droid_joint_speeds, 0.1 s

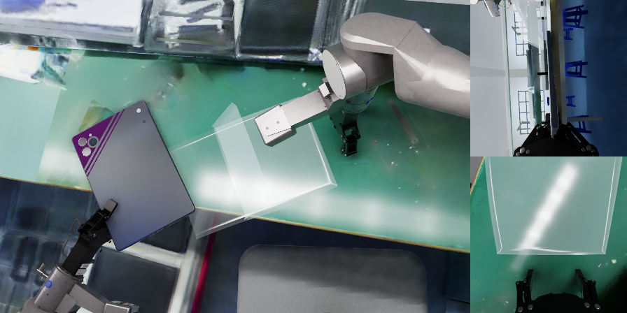R joints 80 18 -108 -81 18 35 58, 395 -11 14, -4 10 -99, 92 38 0, 70. L joints 38 41 -1 -65 80 -29 70, 252 390 4, 87 -49 0, 0 0 -100, 7. Camera 147 3 850, 23 19 -96, 5 -98 -18

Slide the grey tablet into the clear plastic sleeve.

[0.00, 0.00, 0.00, 0.00, 0.00, 0.00, 0.00, 0.00, 0.21, -0.04, -0.14, -0.27, -0.14, 0.06, -0.18, 1.00]
